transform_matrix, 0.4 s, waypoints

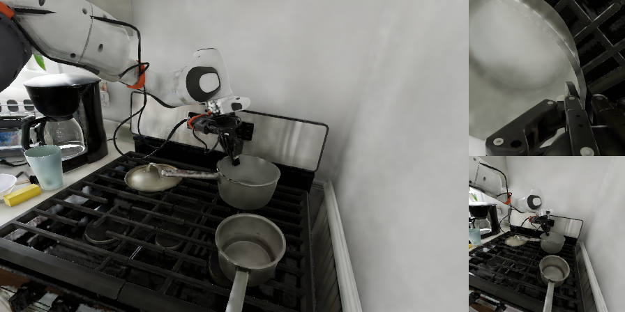R 754 -347 138, 10 -32 -94, 57 80 -21, 8. Camera 123 -601 486, 83 34 -43, 42 -90 11
matrix: -0.817 0.569 0.096 0.754 0.516 0.795 -0.317 -0.347 -0.257 -0.210 -0.943 0.138; gripper: 0.008

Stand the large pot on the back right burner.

matrix: -0.818 0.565 0.104 0.765 0.510 0.798 -0.322 -0.353 -0.265 -0.210 -0.941 0.116; gripper: 0.000
